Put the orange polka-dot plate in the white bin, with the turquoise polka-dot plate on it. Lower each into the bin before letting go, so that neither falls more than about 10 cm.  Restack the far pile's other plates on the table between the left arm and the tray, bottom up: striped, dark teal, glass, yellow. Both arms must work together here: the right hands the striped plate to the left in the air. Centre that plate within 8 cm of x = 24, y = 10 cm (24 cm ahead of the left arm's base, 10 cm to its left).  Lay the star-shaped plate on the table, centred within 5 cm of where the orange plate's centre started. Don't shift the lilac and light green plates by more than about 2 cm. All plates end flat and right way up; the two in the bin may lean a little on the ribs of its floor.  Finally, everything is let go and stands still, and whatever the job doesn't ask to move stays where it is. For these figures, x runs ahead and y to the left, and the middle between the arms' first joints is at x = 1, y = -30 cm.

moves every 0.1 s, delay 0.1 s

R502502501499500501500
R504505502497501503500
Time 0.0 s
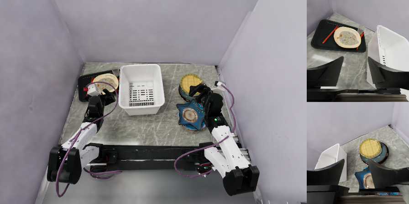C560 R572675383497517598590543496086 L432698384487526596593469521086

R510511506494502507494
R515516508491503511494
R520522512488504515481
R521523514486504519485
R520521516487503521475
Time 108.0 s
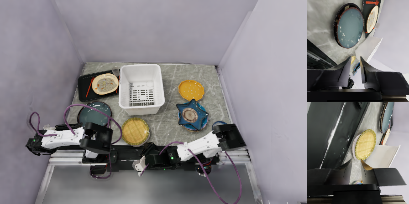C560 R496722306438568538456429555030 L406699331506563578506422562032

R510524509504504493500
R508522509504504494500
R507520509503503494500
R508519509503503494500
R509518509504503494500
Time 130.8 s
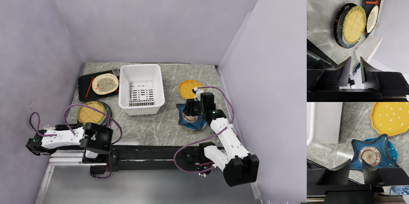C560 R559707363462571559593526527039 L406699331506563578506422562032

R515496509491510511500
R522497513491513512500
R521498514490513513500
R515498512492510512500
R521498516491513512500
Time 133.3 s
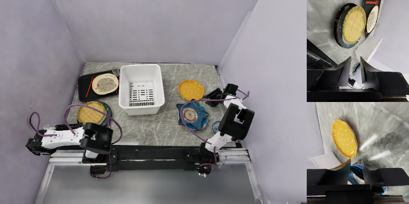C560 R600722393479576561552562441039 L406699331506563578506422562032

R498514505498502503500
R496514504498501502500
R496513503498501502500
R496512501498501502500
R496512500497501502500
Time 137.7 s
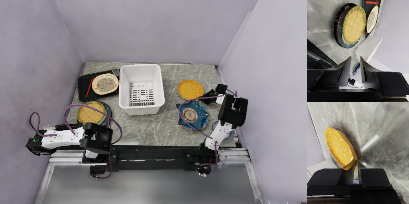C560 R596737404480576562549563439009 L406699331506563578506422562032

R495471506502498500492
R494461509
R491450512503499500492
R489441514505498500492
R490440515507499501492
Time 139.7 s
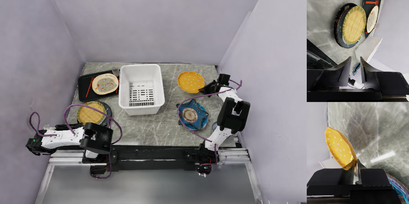C560 R593717409479574563550564441009 L406699331506563578506422562032

R501506500
R501506500
R501506500
R501505500
R501504500
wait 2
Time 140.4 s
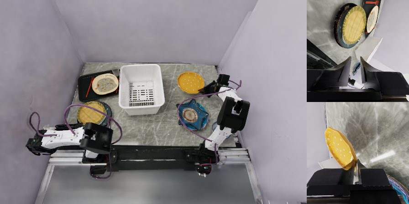C560 R593719409479575562549563440009 L406699331506563578506422562032

hold
R498495500
R495490499
R487478497
R480466495
R470451492
R465438488500503500492
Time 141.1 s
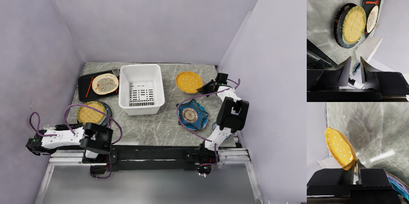C560 R588716409477575562551563442009 L406699331506563578506422562032

R461432486500505500492
R459434483499506500492
R457444480497507500492
R455454478495508500492
R459467478494509500492
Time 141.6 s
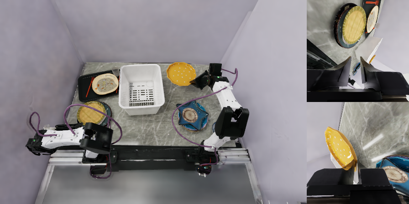C560 R569693408475572564553566447009 L406699331506563578506422562032

R464475480494510499492
R471478483495511498492
R473481485496512498492
R472481488498512498492
R471483490499512498492
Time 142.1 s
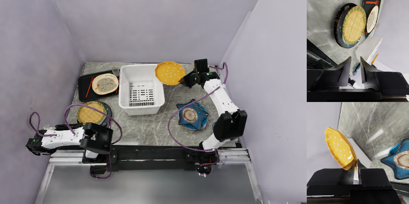C560 R549685402474576560552563443009 L406699331506563578506422562032

R470488490499511498492
R471491492499512497492
R471496495499512497492
R471500497499512497492
R471503498499512496492
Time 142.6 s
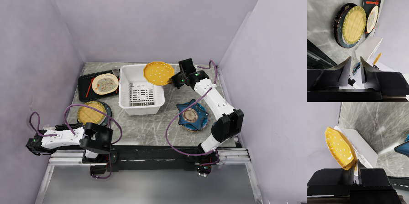C560 R531681396474577559551563441009 L406699331506563578506422562032

R472502498499513496492
R472501499500513496492
R473500499501512496492
R478501501502512496492
R489501503503512496492
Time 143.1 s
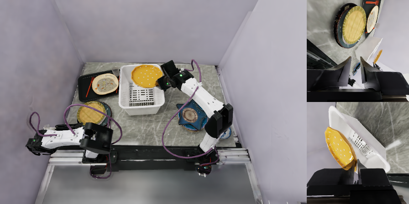C560 R512683392475579556550560438009 L406699331506563578506422562032

R494501505503512496492
R498500506504512495492
R499498508504511495492
R501498509505511495492
R502499507504509495492
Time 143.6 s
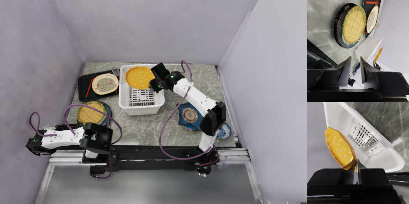C560 R504685391476580555548559435009 L406699331506563578506422562032

R505499507504509495492
R506498508504509495492
R507498508505509494492
R506498508505509494492
R507498508505509494492
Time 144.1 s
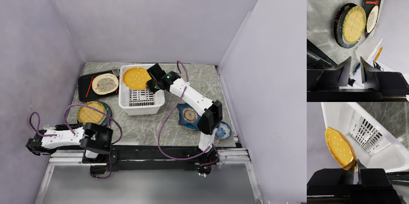C560 R500686390476580554548558434009 L406699331506563578506422562032

R510498509505509495492
R513497510505509495492
R515496510506509494492
R516496510506508494492
R516496510506508494492
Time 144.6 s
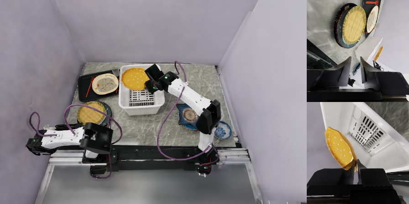C560 R498686389477581555547558434009 L406699331506563578506422562032

R515496509505507495492
R513496508505506495492
R510496506504505496492
R508496505503504497492
R505496503502502499492
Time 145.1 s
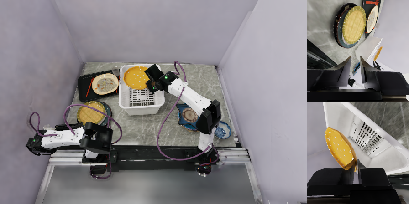C560 R501686391483580558546558433009 L406699331506563578506422562032

R502496502
R500498501
R499498500
R499498499
R499498499
R499498500
hold
R499498500
R499498499
R499498499
R499498499
R500502500499499499492
R500506501498499497492
R502515502495498492492
R503526504492498487492
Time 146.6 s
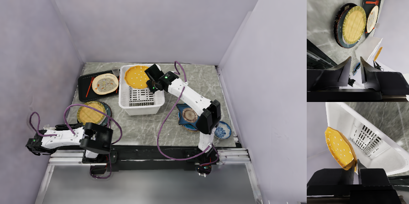C560 R502685392485579559546559434009 L406699331506563578506422562032

R504543505488497482492
R508559504484497477492
R512566501483498475492
R515564499483499475492
R515555498486500477492
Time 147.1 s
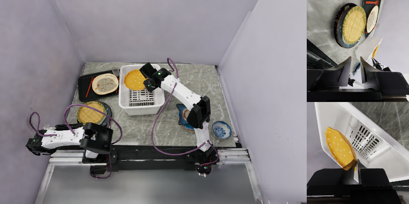C560 R499694395494586551555546430009 L406699331506563578506422562032

R514548498488500479492
R514540496490500482492
R515535495491500484492
R516529492492500486504
R516523492493499487500
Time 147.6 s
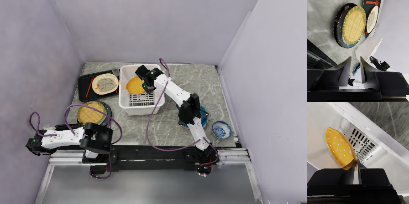C560 R499706397505590544560533427009 L406699331506563578506422562032

R515519492494499489514
R514518493495499489500
R515520491494499489500
R518527487491499487492
R518528484490499488491
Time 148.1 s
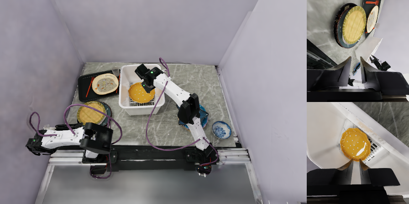C560 R499703399505588547559536428021 L406699331506563578506422562032

R517528484490499488493
R515526485490499490500
R512520487492499492500
R508513490494499495500
R505502493497500498510
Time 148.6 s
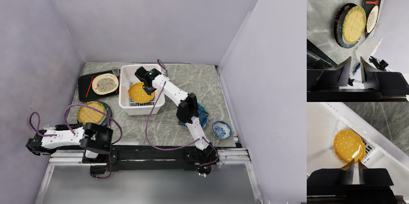C560 R502710397512590542562526426013 L406699331506563578506422562032

R501494497500500501510
R500484498503500505511
R499474498505500509500
R498458498510500515500
R494437501515500523500
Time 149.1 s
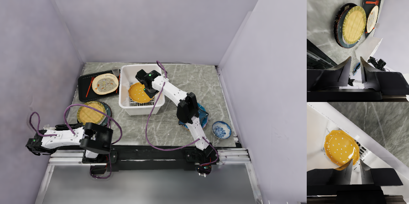C560 R506714393517591537564518425025 L406699331506563578506422562032

R491427502519500529500
R487426504521500532500
R493434504519499530500
R497440504516499527500
R508446501512497521500
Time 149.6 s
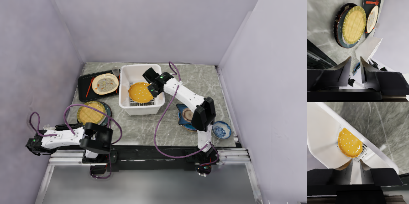C560 R508697389498586550558542430026 L406699331506563578506422562032

R516448497509495516500
R518454494507494512500
R524463491506493508506
R528472487504492505506
R534480484502492503500
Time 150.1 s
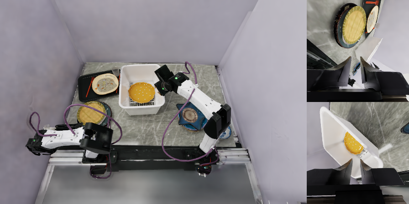C560 R517686386489583555556551434029 L406699331506563578506422562032

R523480489503493504500
R524484488502493503500
R526489486502492502500
R533494483501492501500
R527491487502493503500
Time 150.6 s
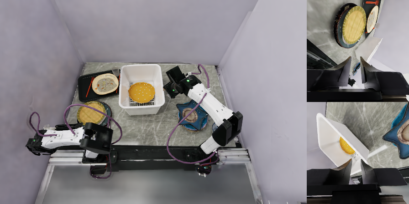C560 R530686381490584553562547437031 L406699331506563578506422562032

R525490487503493503505
R525494486503492503505
R531500484502492502500
R523496489503493503500
R521494491505493504500
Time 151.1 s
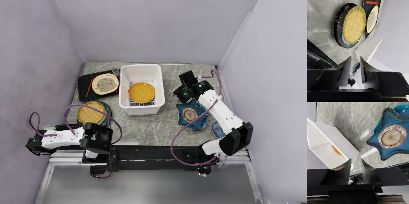C560 R545689374491587549567542438035 L406699331506563578506422562032

R521497490505492504500
R528503487504492503500
R521497493505493504500
R518496494506492504500
R519499494506492504500
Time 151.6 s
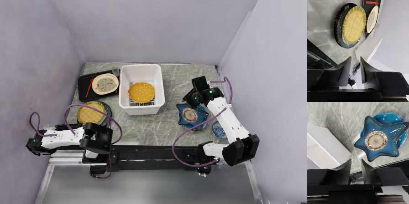C560 R558693367492588547570538440035 L406699331506563578506422562032

R526505490506492503500
R519500495507493503500
R518499496508492503500
R519501497508492503500
R526507493507492503500
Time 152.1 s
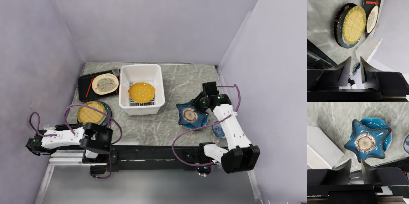C560 R569698361492589544573535442035 L406699331506563578506422562032

R520502497508493503500
R517502499509492502500
R518505499509491502500
R523510497509492502500
R518505500509493502500
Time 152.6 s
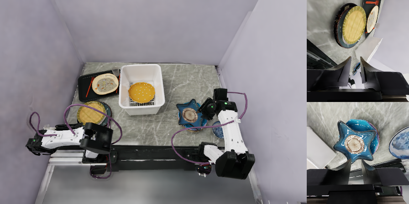C560 R581705354492591542575533442035 L406699331506563578506422562032

R512504505510492501500
R508503509511491501500
R508505509511493502500
R509504509511495502500
R505498512511495501500
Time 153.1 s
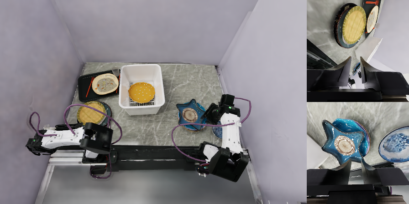C560 R588712350490591540576532444035 L406699331506563578506422562032

R502497515512495501500
R500497516512496501500
R499499516511497502500
R499499516511498502500
R500497517511498501500
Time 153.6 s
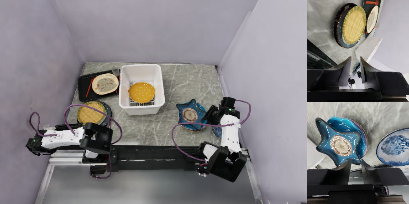C560 R589716349489591540578532447035 L406699331506563578506422562032

R499496518511499501500
R499496518511499502500
R499494518510499502500
R498492517510499502500
R498490517510499502500
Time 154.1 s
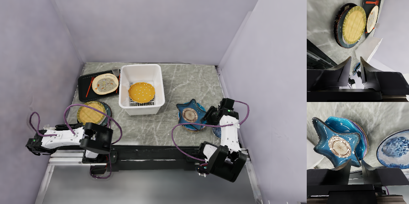C560 R589718349490591541579533447035 L406699331506563578506422562032

R498490516510499502500
R498491516509499502500
R498491516509499502500
R498491514509499502500
R498493511507500502500
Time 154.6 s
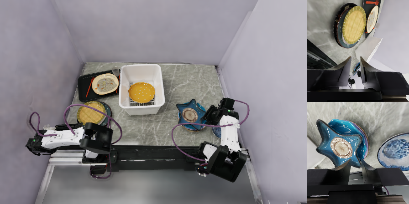C560 R589717351489589544579535449035 L406699331506563578506422562032

R499495507504500501500
R500498503
hold
hold
hold
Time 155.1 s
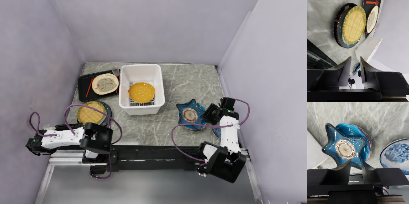C560 R588715353487587549579538452035 L406699331506563578506422562032

hold
hold
hold
hold
hold
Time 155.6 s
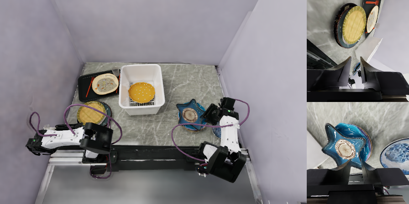C560 R588716353487587548579538452035 L406699331506563578506422562032

hold
R501501500
R501503500
R500508502500498500500
R500512504500497500500
R500516506501496499500
R499518506501495499500
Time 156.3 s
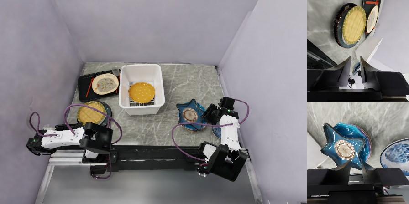C560 R588718354487587547578538451035 L406699331506563578506422562032

R497516507502495499500
R496515507503495499500
R495514507503496499500
R493514507503496499500
R493512507503497499500
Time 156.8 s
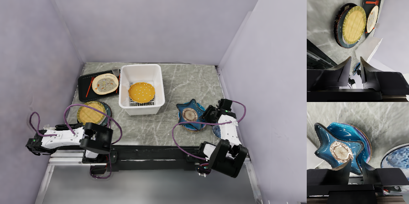C560 R588724354486588546579538452035 L406699331506563578506422562032

R494510506503498499500
R497507505
R498505504
R499503503
R499503502
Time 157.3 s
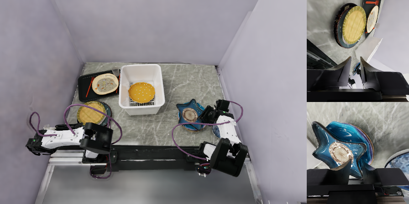C560 R587726356485587547580539454035 L406699331506563578506422562032

R499503501
R499504500
R501504499500499499484
R502504498500499499484
R504502499500499499476
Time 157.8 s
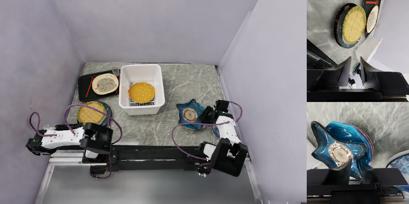C560 R587727356485587547580539454026 L406699331506563578506422562032

R504502499500499500487
R503499499501498500489
R502497500
R502490500501498500492
R501484500501497500492
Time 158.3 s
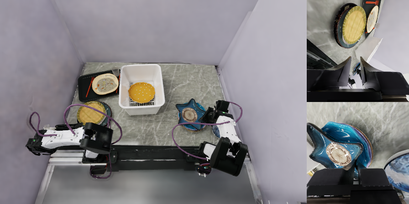C560 R587728355486587547579538453009 L406699331506563578506422562032

R501473503501497499493
R502462507501497499493
R504452516503498500493
R504446525505498500493
R502455523505498501493
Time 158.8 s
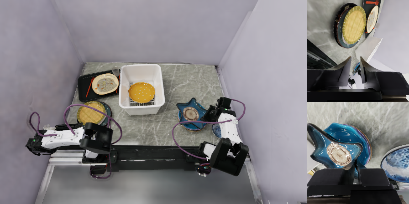C560 R589721356488589544580535452008 L406699331506563578506422562032

R499465517503498502493
R497477509503498502493
R496482505502498503493
R496483506504498502493
R497483507505498502493
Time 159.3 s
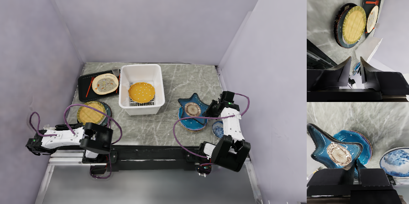C560 R590715359488589544580535452008 L406699331506563578506422562032

R497482509506498501493
R497482510506498501493
R498483509506498501493
R497487507505498502493
R496493503503498502493
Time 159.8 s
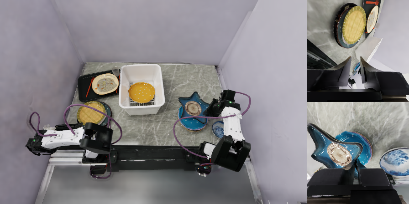C560 R590712361488588546581535453008 L406699331506563578506422562032

R496497501
R497498500
hold
hold
hold
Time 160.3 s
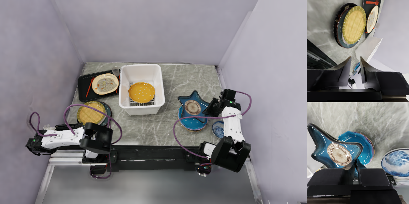C560 R589711361486587547580538454008 L406699331506563578506422562032

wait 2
R502500505499501499493
R503500509
R506500523497502498493
R510503535495504497493
R510505531495504497493
R513505534496506496493
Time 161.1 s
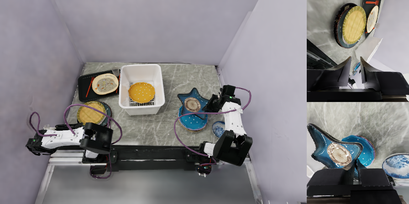C560 R589709368484588545582537456008 L406699331506563578506422562032

R515504537497507496493
R517503546496507496493
R514504537497506496493
R514506535497506496493
R514506535497506496493
